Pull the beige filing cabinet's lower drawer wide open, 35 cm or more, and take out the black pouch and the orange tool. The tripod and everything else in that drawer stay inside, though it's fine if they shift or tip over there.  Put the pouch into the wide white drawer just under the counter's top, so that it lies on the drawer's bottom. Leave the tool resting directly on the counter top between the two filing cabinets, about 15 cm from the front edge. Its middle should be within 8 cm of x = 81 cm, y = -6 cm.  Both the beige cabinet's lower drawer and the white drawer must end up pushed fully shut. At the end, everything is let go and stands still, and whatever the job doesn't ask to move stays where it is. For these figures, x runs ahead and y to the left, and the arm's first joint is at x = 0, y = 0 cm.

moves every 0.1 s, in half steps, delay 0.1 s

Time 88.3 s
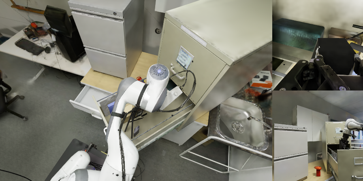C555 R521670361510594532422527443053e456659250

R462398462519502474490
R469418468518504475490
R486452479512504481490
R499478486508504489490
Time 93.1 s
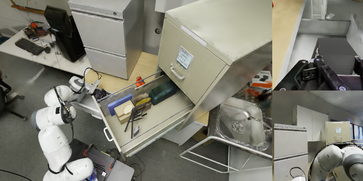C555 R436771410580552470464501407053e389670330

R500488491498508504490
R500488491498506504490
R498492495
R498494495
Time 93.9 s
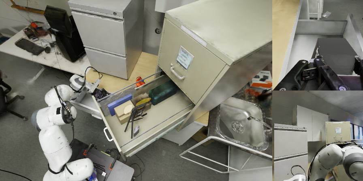C555 R436770409578553467461500408053e390670330

R501522498
R501544498
R503572499
R504598502
R504602505
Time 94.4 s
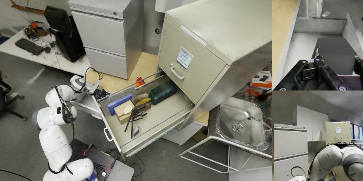C555 R436775408578553466461498408053e389672332

R503608506
R502604510
R501592514505500498490
R501580516505500498490
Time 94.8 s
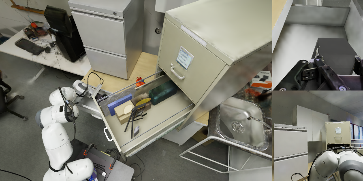C555 R436789406578553466462497408053e389678336

R501568519506500497490
R501552519508500498490
R502546517508502498490
R501540516507502499490
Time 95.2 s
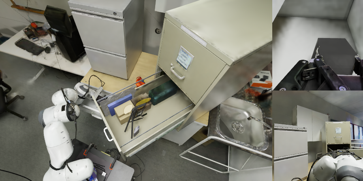C555 R436796407578552466462497408053e388683338

R501538514507502499490
R501534514507500499490
R501534514507500499490
R501536514505500498490
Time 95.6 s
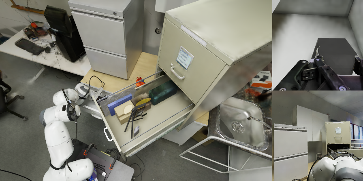C555 R436798407578553466462497408053e388685339

R502536513505500498490
R502538513505500498490
R502532513507502499490
R502526513508502498490
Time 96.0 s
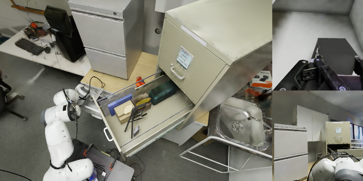C555 R436801407578552466462497408053e388686340

R501522514508502498490
R502520513507500499490
R502518513505500498490
R501518512
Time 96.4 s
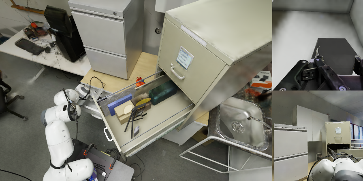C555 R436801407578553466462498408053e388687340

R502516510
R502516508
R503516506
R503516506
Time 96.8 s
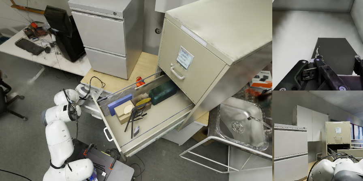C555 R436802408578553466461499408053e388687340

R503516504
R503514504503500499521
R503514504503500499521
R503514504503500499521
